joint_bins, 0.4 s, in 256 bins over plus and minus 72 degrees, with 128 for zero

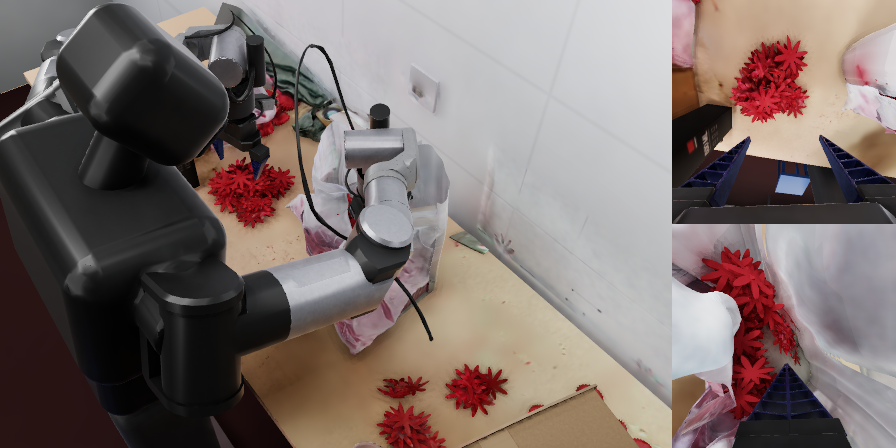R joints -82 -19 63 -56 -67 71 -111, 497 24 127, 20 22 -95, 95 -28 14, 0. L joints -37 69 -28 -103 74 94 40, 340 327 154, 0 0 -100, 25 -97 0, 103. Camera -114 -619 1141, 40 52 -75, 80 -61 0

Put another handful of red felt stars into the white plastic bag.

128 128 128 128 128 128 128 0 131 130 129 132 128 125 134 255
